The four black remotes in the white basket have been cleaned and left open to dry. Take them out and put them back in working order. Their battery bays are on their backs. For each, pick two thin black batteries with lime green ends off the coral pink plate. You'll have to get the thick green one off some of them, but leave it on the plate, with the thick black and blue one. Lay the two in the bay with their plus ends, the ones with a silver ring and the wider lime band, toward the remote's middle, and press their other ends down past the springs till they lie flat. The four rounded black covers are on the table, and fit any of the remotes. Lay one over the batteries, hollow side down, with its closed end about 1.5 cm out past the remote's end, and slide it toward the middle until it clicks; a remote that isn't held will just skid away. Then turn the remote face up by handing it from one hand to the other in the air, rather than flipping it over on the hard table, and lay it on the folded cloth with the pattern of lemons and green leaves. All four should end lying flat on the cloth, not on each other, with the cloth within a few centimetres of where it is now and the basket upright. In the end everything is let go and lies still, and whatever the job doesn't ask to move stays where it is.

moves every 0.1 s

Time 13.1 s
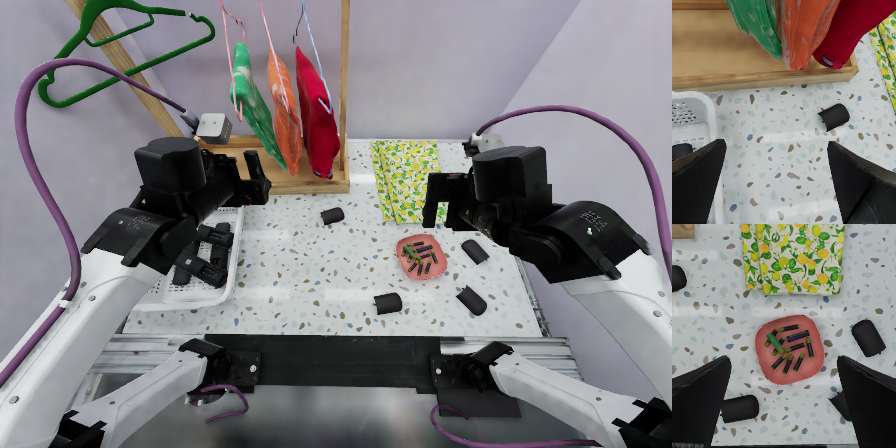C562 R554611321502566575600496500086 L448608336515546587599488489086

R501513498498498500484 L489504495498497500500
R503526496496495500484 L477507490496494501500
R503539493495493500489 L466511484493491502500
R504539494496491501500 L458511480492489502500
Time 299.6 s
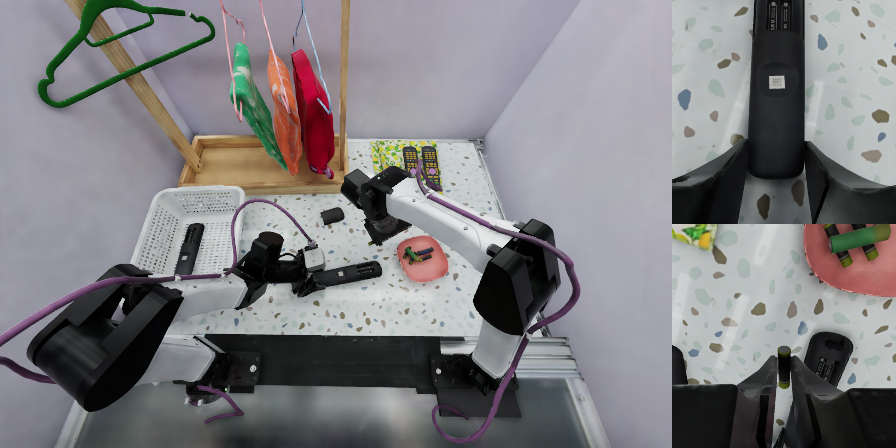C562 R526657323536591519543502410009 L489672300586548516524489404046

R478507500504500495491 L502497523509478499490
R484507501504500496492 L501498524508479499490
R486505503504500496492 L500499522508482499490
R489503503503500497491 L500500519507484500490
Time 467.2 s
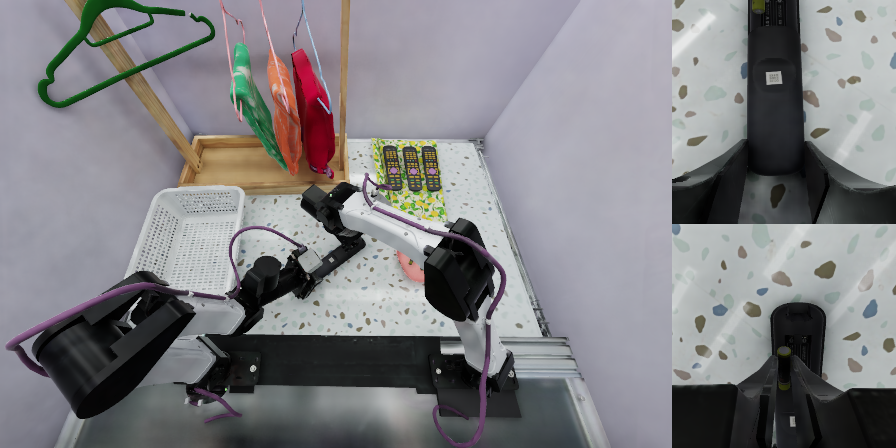C562 R509666329538585535562504422009 L483674306571546553560500420046

R502500498
R502500498
R502500498
R502500499
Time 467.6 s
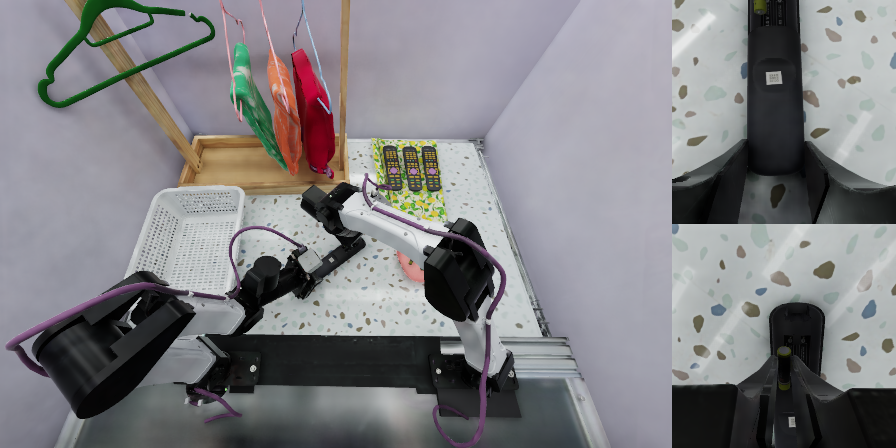C562 R509666329539585535563504422009 L483674306571546553560500420046

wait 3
R501503499499500499492
R502506499498500498491
R502509498498500498491
R503512498497500497491
R503514498497500496491
R503517497496500496492
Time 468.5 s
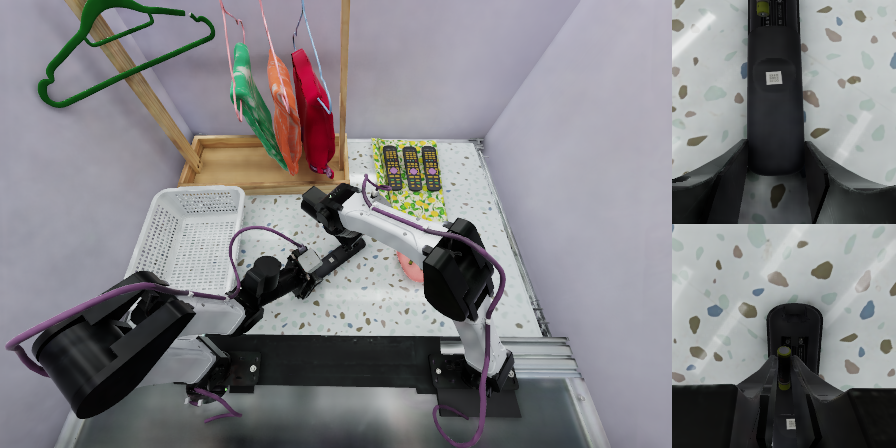C562 R509667328539585535563502422009 L483674306571546553560500420046

R500516496496500497491
R497512494496500499491
R494509493496499500491
R491508492496499501491
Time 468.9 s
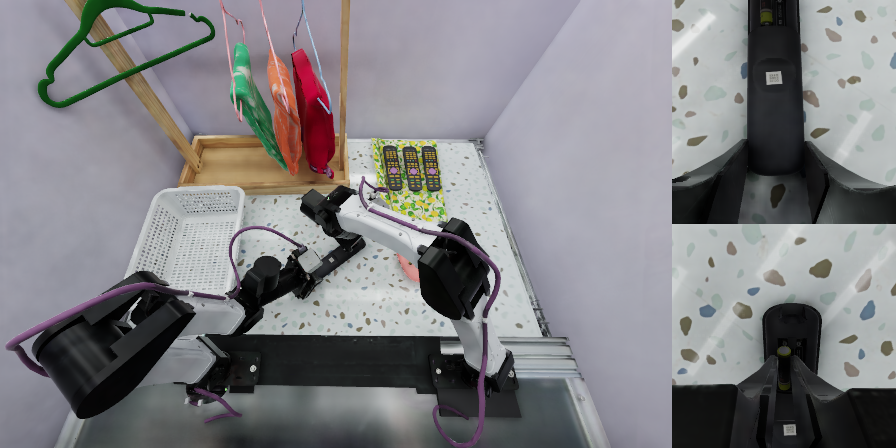C562 R509669328540585534563501423009 L483674306571546553560500420046

R490508491496499502491
R489508490495500503491
R490508491495500503491
R490508491495500503491
R490508491495500503514
R490508491495500503508
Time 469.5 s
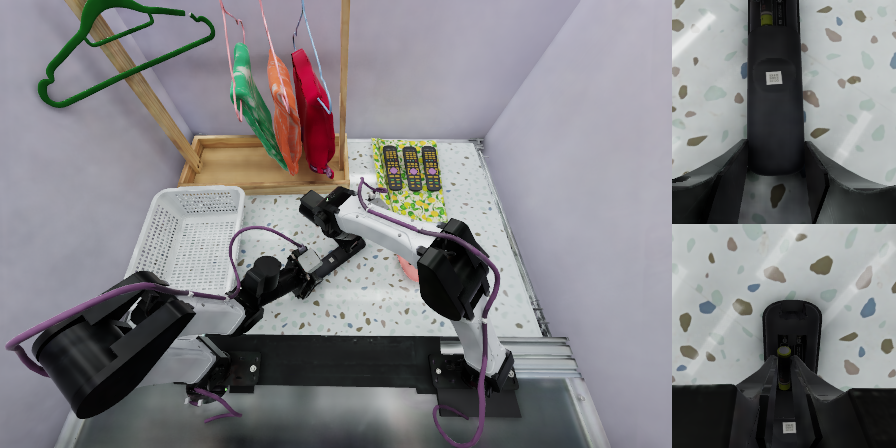C562 R508669327540585534564501423014 L483674306571546553560500420046

R490508491495500503506
R493507494496501502500
R497504499
R500502502
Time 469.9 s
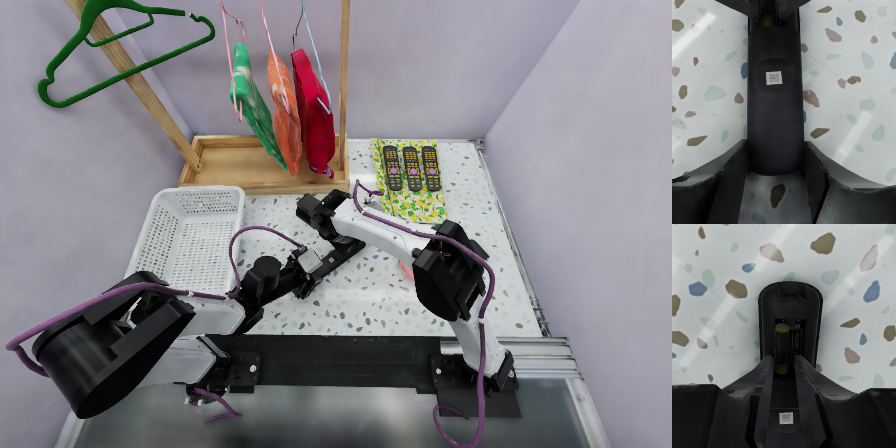C562 R506670325539587531565499424017 L483674306571546553560500420046

R500502502
R503492505502502499500
R506483507503503497500
R507480508504502497500
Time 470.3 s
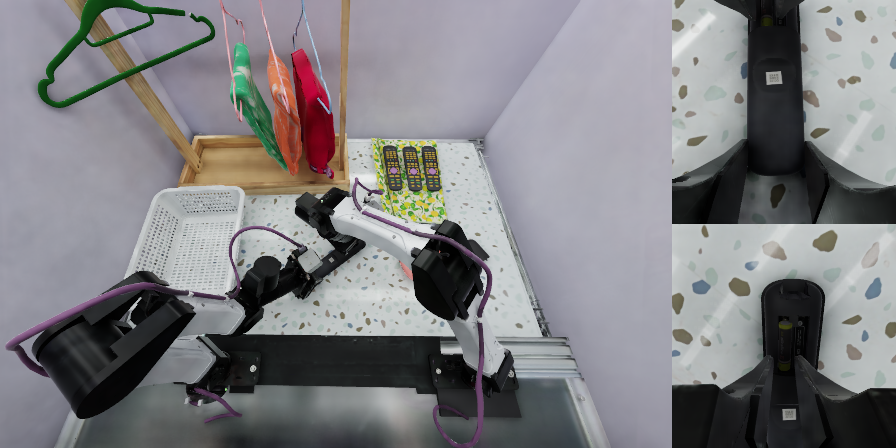C562 R505669325538587531564499423017 L483674306571546553560500420046

R510478508504502497500
R515485508503501496500
R517487510503501496500
R517488514504501497500
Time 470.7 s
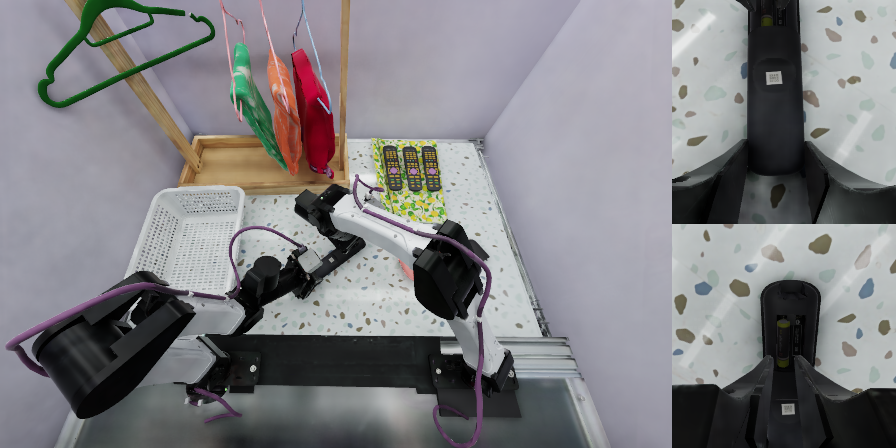C562 R506668325539587530564498423017 L483674306571546553560500420046

R518488515504500498500
R515490513506500499490
R511491511507499501490
R509493508507498500494
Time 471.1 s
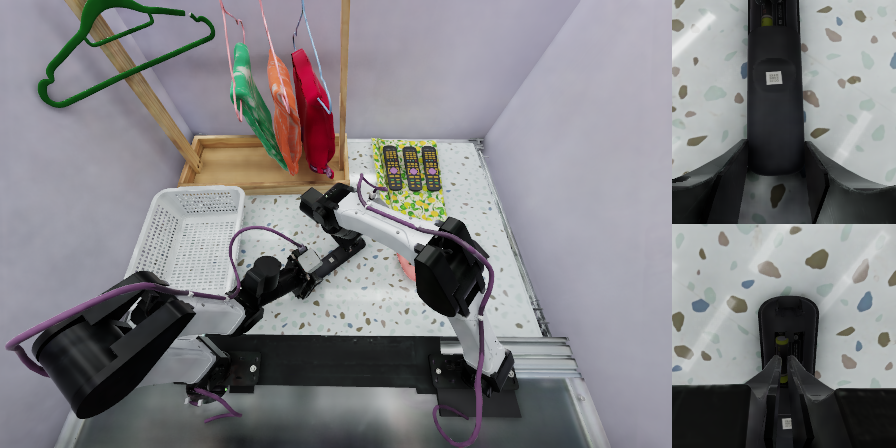C562 R508669327540587529562498422004 L483674306571546553560500420046

R507491509506498500500
R507491508505498499500
R508491508505499498500
R509491507505499498500
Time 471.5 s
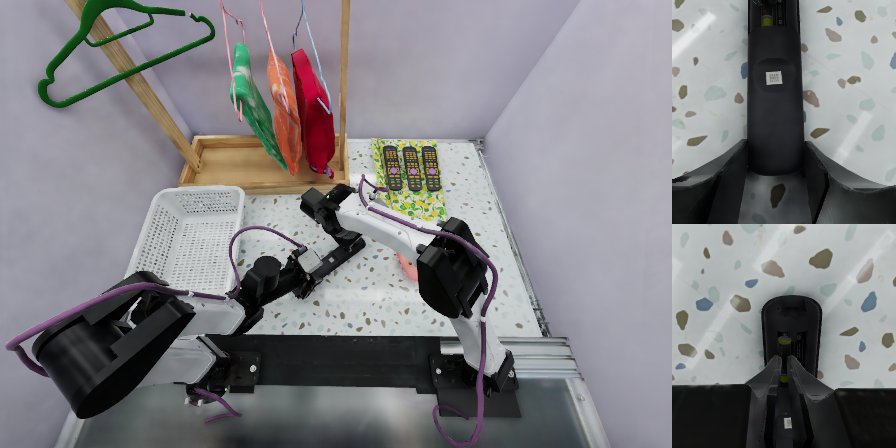C562 R508669327539587530563499422004 L483674306571546553560500420046

R509491507505499498500
R509491507505499498500
R509491507505499498500
R509491507504499498500
R508491507504499498500
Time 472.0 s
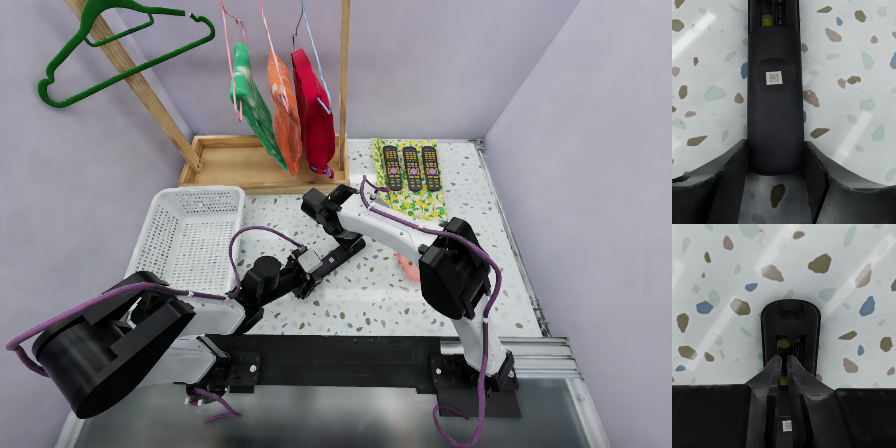C562 R509669328539586532563500422004 L483674306571546553560500420046

R505492506503499499500
R502494503
R499496501
hold
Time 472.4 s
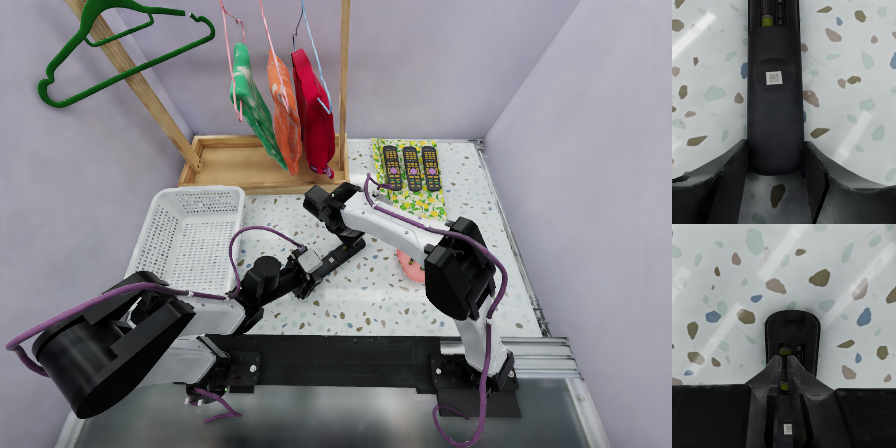C562 R511667329540585535563502423004 L483674306571546553560500420046

R499501498
R499501498
R499501498
R498501499
R498501499
R499501499
R498501499
hold
hold
R500501500500500501500
R500502500501500502500
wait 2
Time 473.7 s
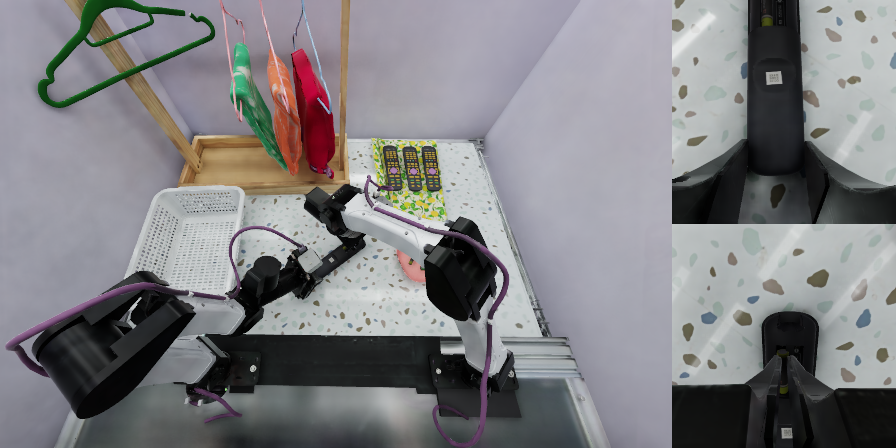C562 R511668329539585535563502423004 L483674306571546553560500420046

R498497501
R499497500
R500497499
R500499499
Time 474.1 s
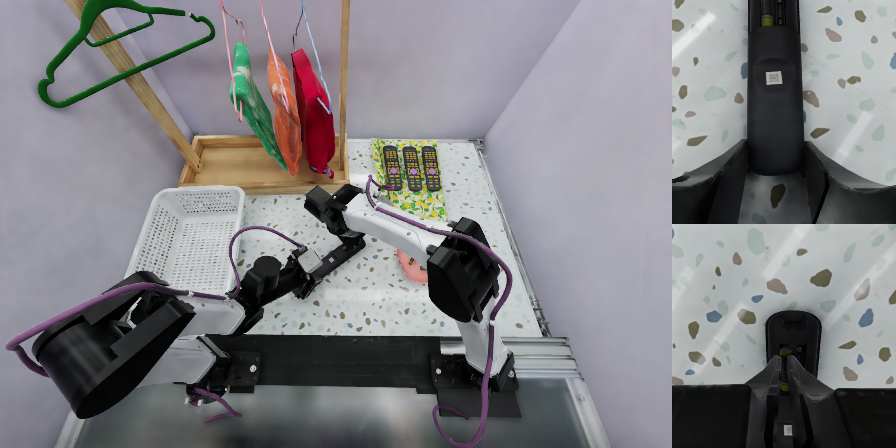C562 R511667329538585536564504423004 L483674306571546553560500420046

hold
hold
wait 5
R501504499
R501506499499500498500
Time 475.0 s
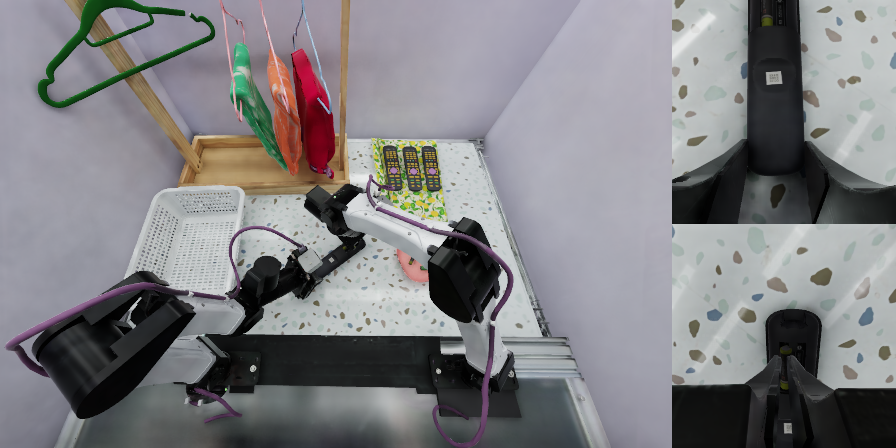C562 R511667329538585536564504423004 L483674306571546553560500420046

R502508499
R501509499
R502513498497501497500
R502517497496501497500
R503524493494501496500
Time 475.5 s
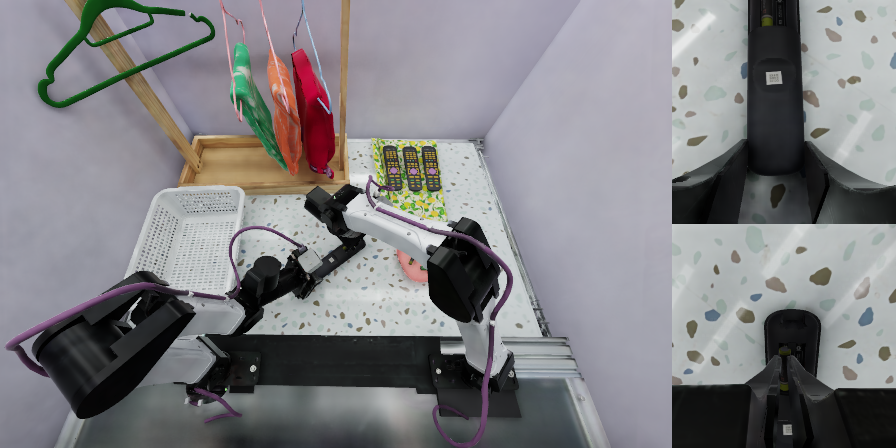C562 R511668329538586535564503423004 L483674306571546553560500420046

R504530489492501496500
R504533486490501496500
R505538483489501496500
R505544479486501496500
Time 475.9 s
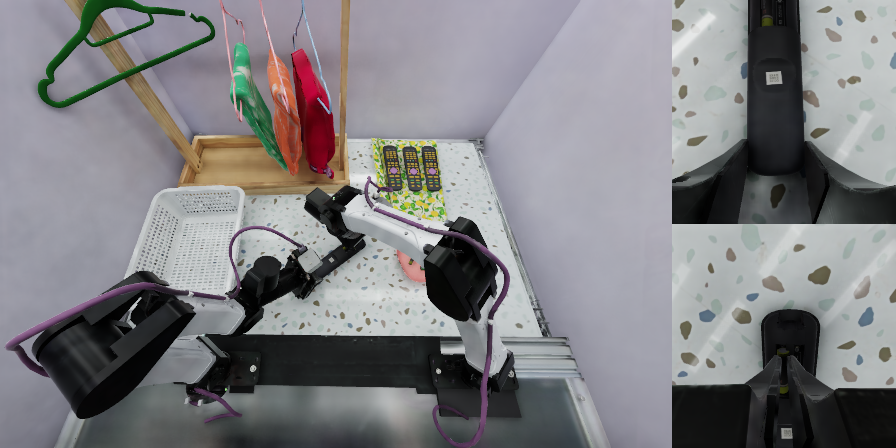C562 R511669328538586534564502423004 L483674306571546553560500420046

R507551476484501495500
R507550476485501495500
R506548477485501495500
R507545478486501495500
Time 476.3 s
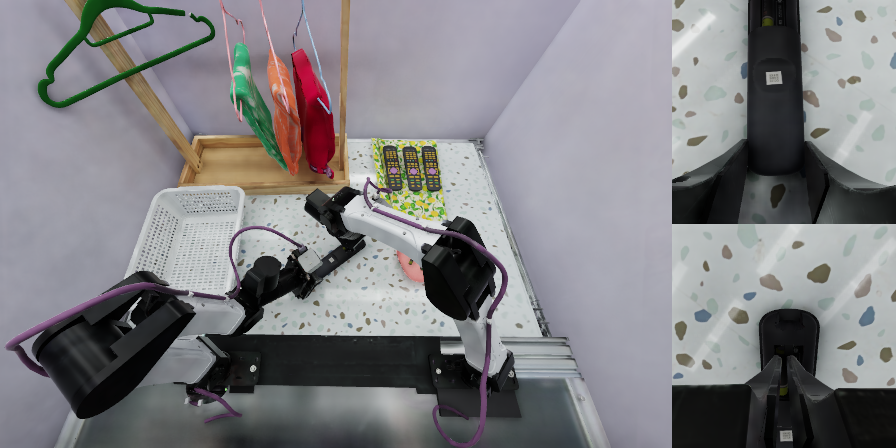C562 R511670328538586533564501423004 L483674306571546553560500420046

R507545478486501495500
R507545478486501495500
R507545478486501495500
R506534484490501496500
R505522490494501496500
R504511497498501497500
R503500503502500497500
R502490500501500498523
R501479499501500498523
R500480500501501498517
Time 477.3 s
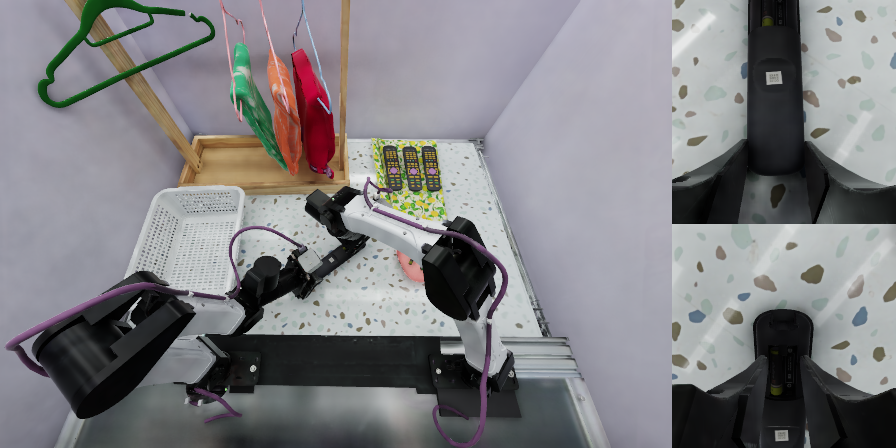C562 R511669327540586532564499423026 L483674306571546553560500420046

R499481503
R499486503
R501491502
R501492502
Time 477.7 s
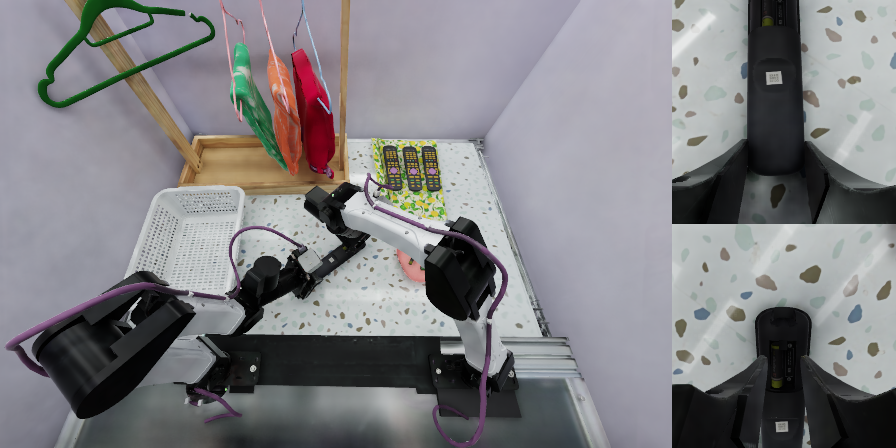C562 R511667327540586532564499423026 L483674306571546553560500420046

R499492503
R499493504
R500496503
R501499502
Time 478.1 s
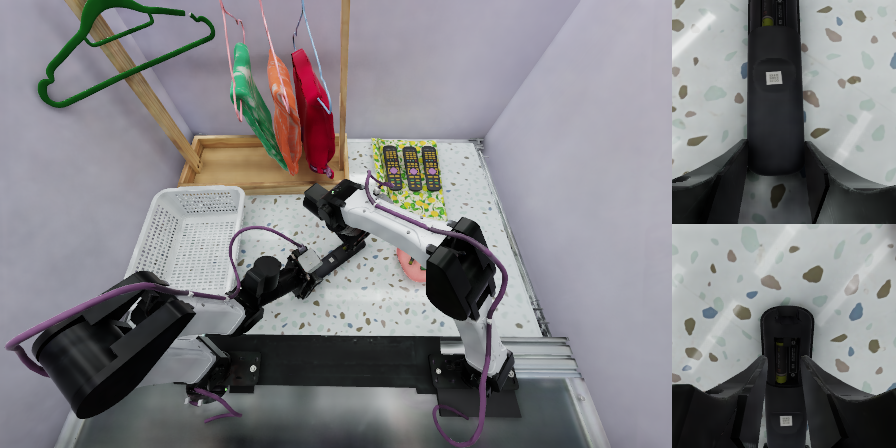C562 R511665328540586532563500422026 L483674306571546553560500420046

hold
hold
hold
hold
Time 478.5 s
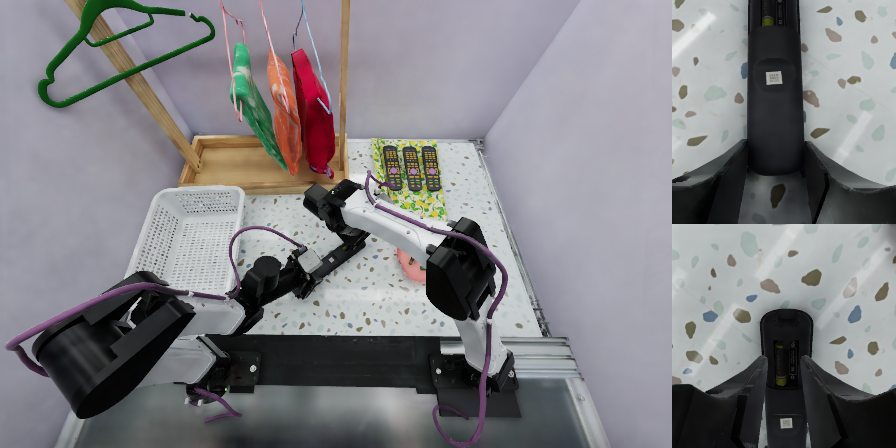C562 R511665328541585533562500422026 L483674306571546553560500420046

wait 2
R504494499499498501500
R509485499499496502500
R523484497498493504500
R537484496497490507500
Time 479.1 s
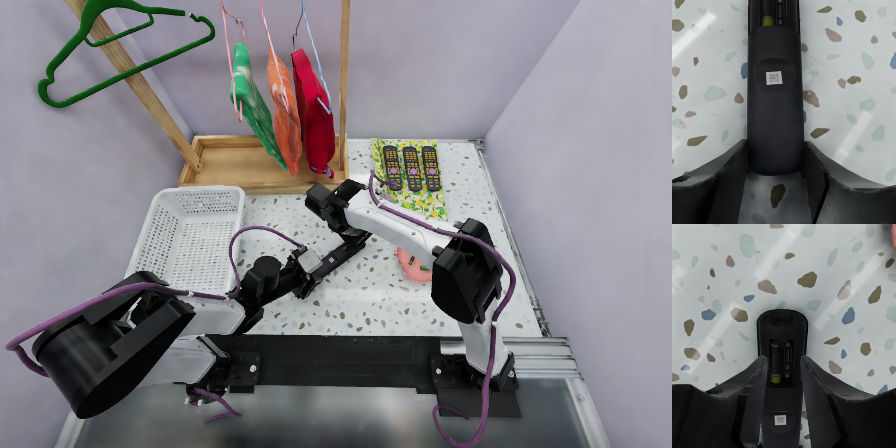C562 R514662327540585534565500424026 L483674306571546553560500420046

R541487496496489508500
R540492501496488510492
R535499501495486511492
R532505497494484510493
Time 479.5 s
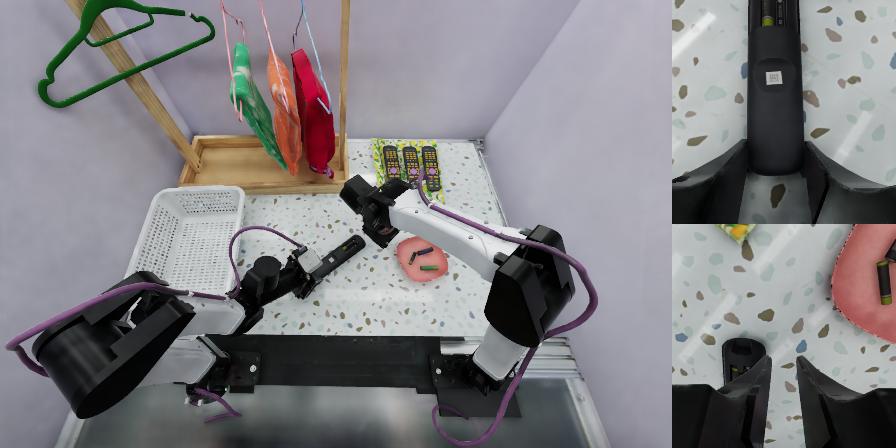C562 R530659325533588534570501428019 L483674306571546553560500420046

R533506497494484511500
R533504498495483512500
R531504498496483512500
R527505499497484511500
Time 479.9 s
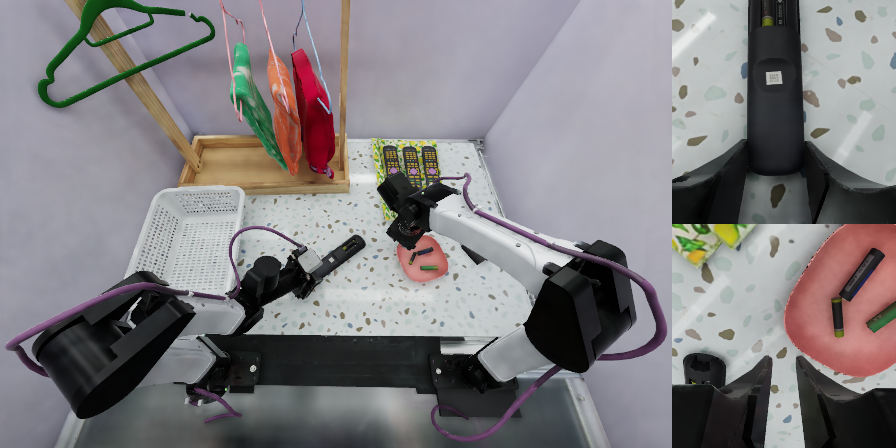C562 R544659324524592531576502435019 L483674306571546553560500420046

R520506499498485511500
R515507499498486510500
R511507499498487509500
R508505500499488508500
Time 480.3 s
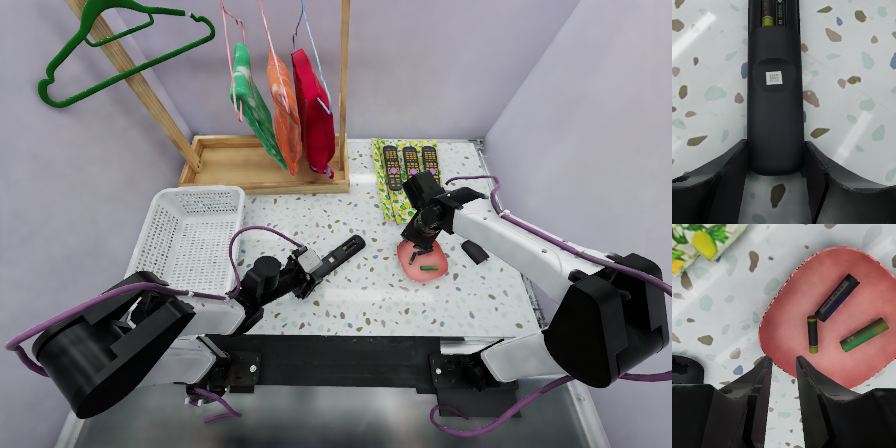C562 R551660323517594531581504441019 L483674306571546553560500420046

R503505500499490507500
R501506499500492506500
R501507499500493506500
R503508498500493506500
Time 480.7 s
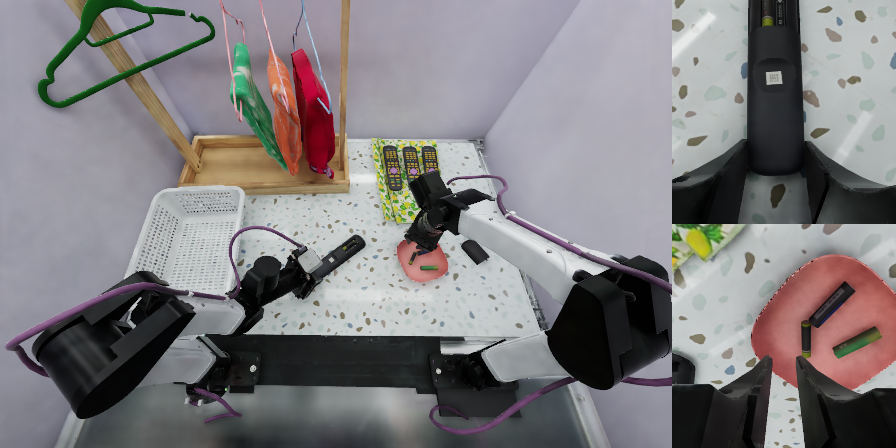C562 R553662323514594530583505445019 L483674306571546553560500420046

R504508499500494507500
R504507500500494507500
R502506500501494506500
R499505501501495506500
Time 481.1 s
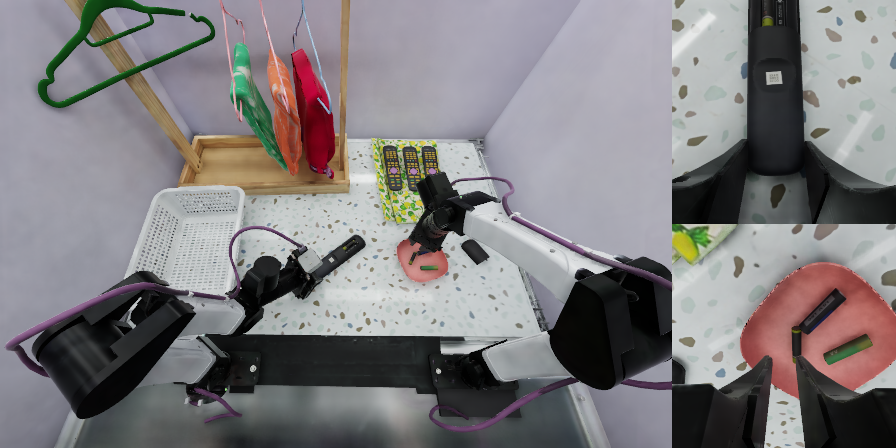C562 R555663322512595529584506447019 L483674306571546553560500420046

R497503500501495505500
R496502501501496505500
R497502501501496505500
R497502501501497505500
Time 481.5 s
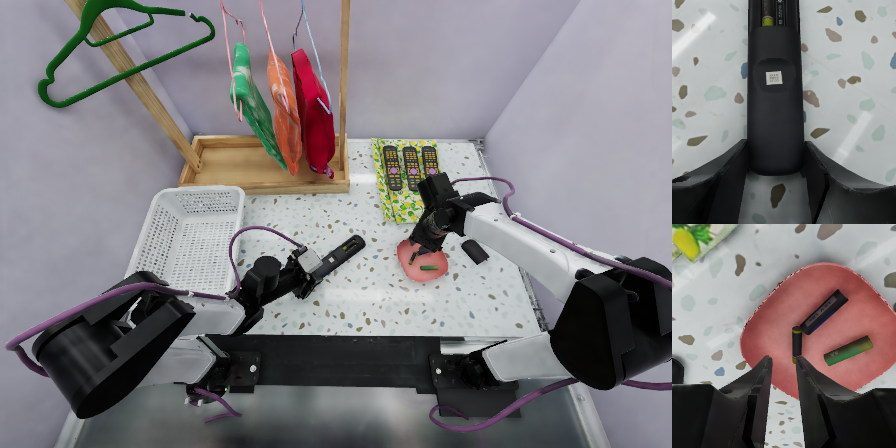C562 R555663322510595529585507448019 L483674306571546553560500420046

R497502500501497504500
R497501500501498503500
R497500501
hold
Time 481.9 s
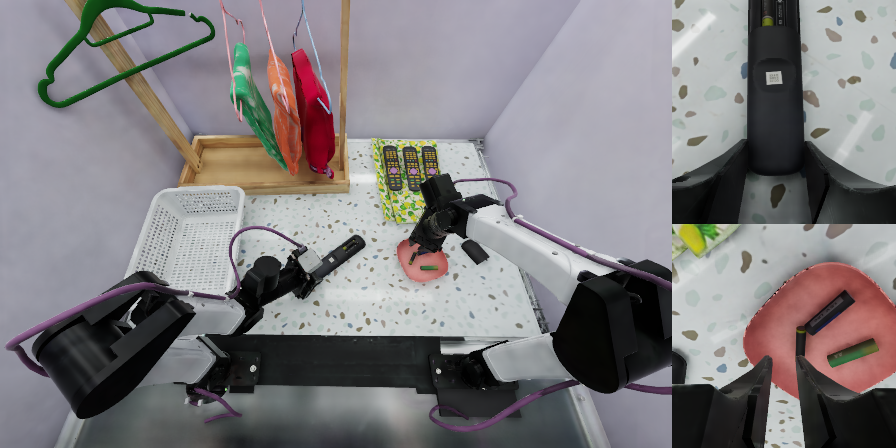C562 R554664322506595531586510450019 L483674306571546553560500420046

hold
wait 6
R501506494498500499500
R500511490496500498500
R500512489495500498500
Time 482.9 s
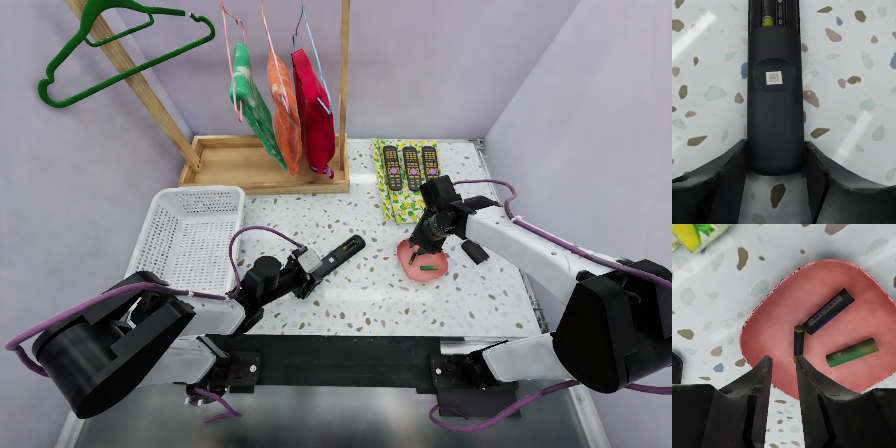C562 R554665321506595529586510450019 L483674306571546553560500420046

R499513492495500498500
R499514494495500498500
R500516494494500498500
R500517493494500497500
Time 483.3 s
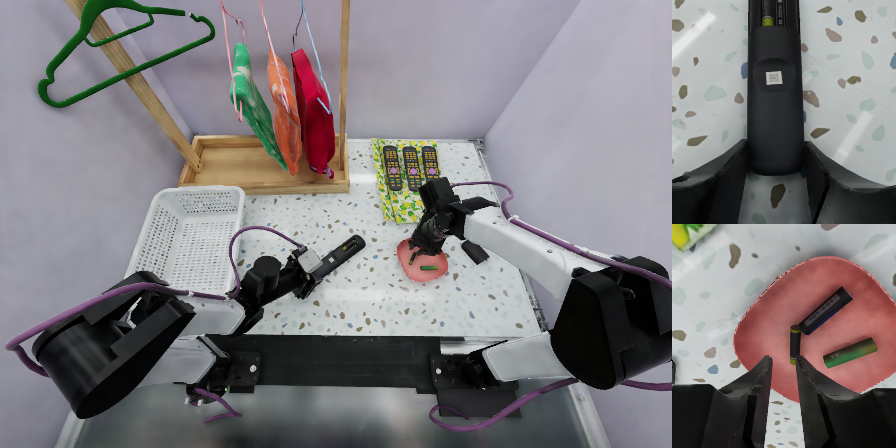C562 R554667320507596527586508450019 L483674306571546553560500420046

R500517493494500497500
R500515494495500498500
R501515495495501498500
R500515495495501498500
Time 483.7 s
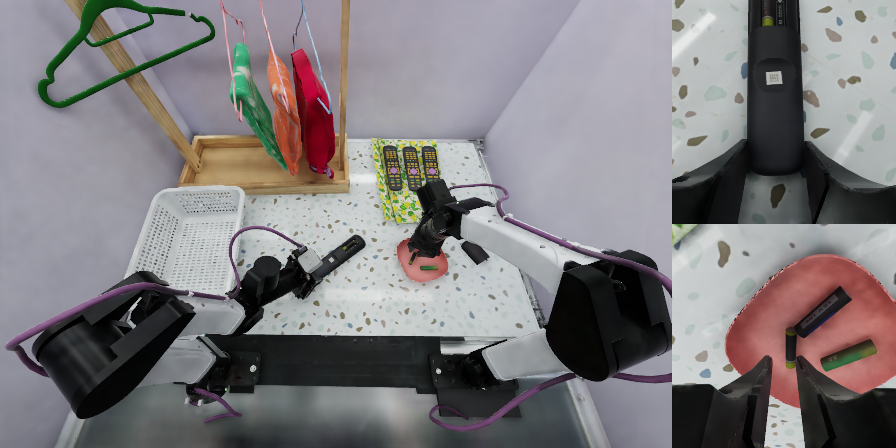C562 R555669320508597524586506450019 L483674306571546553560500420046

R499513495495500498500
R499511496496500498500
R499508497497500498500
R499507497
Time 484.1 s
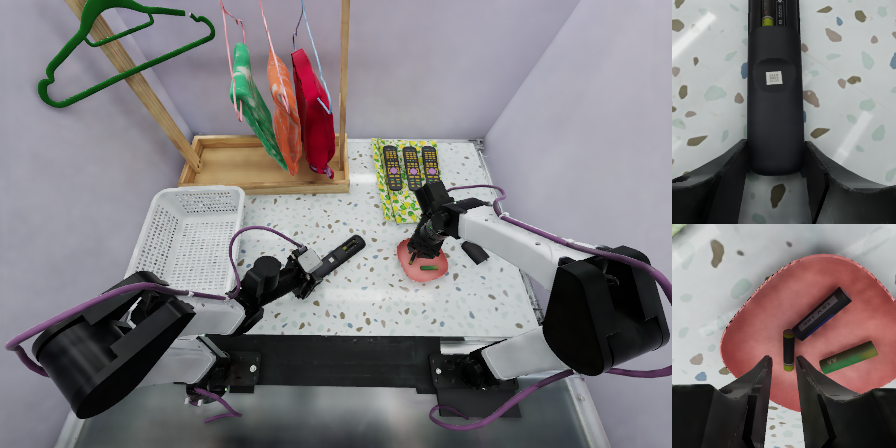C562 R555670319508597523586504450019 L483674306571546553560500420046

R499507497
R499507497
R500506498
R499503499
hold
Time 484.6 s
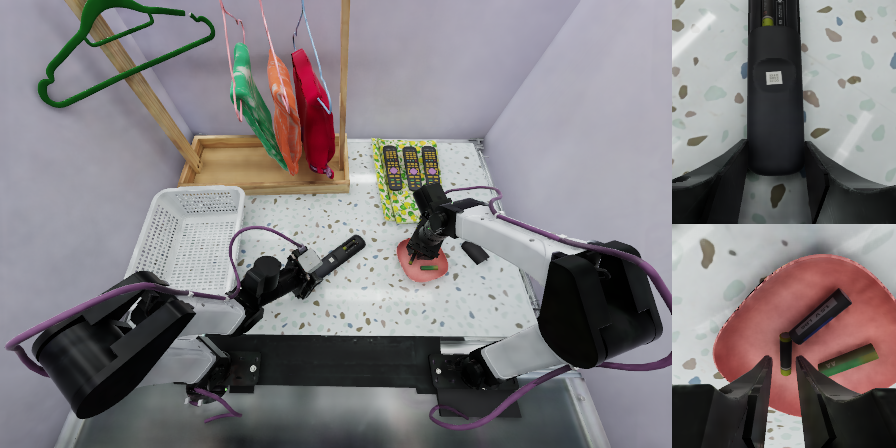C562 R555672318509598520586502450019 L483674306571546553560500420046

hold
hold
hold
hold
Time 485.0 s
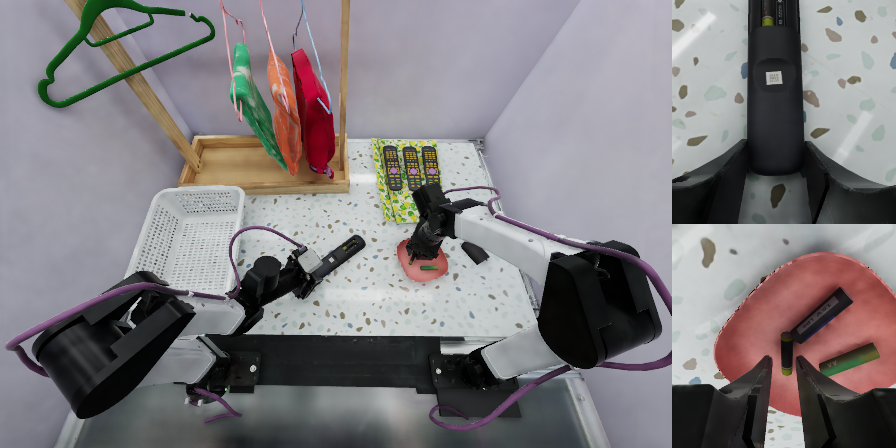C562 R555672318510597520586502450019 L483674306571546553560500420046

hold
R500502500499500500500
R500505499
R500507499498500500500
R501508498497500500500
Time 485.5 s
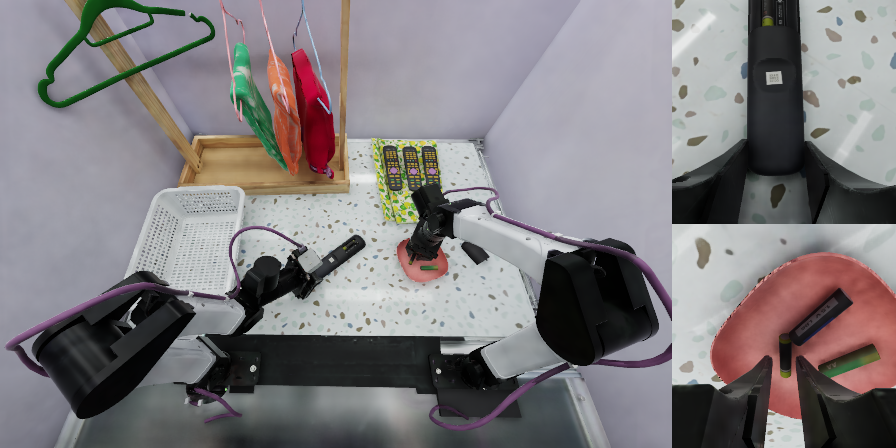C562 R555673318510598519586501450019 L483674306571546553560500420046

R501508497497500499500
R501507498
R500504499
hold
